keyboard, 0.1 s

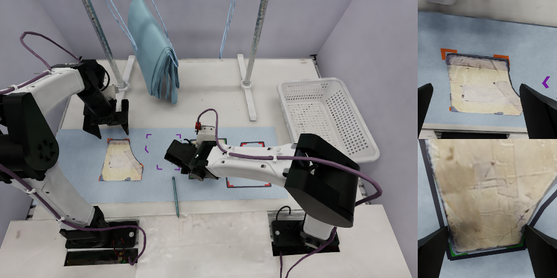R -5 672 222, 4 87 49, 100 0 -8, 81. L -324 633 337, -1 100 2, 99 1 15, 90. Camera 692, 2 90 44, 100 -3 0

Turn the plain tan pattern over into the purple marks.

R> a1 r2 w1 x40
